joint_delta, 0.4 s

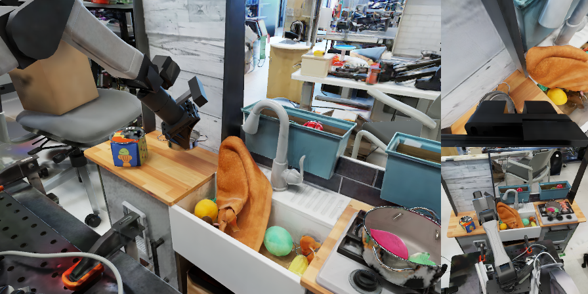R joints 14 161 123 -18 22 50, 600 122 224, 59 -23 -77, -59 -77 -23, 4. Camera 117 -406 599, 68 56 -47, 64 -77 0

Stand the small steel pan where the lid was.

R496530542479501501496
